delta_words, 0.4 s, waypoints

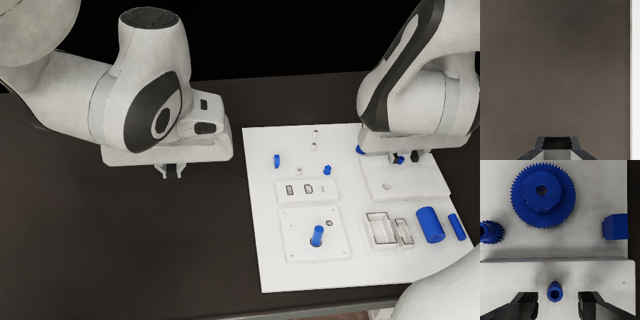R 338 664 616, 3 100 -1, 100 -2 8, 31. L -100 579 498, 0 100 0, 100 0 8, 0. Camera 708, 2 74 67, 100 -2 0

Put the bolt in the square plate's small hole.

R left 2 down 10 away 3 ccw 1 tipleft 2 open 1
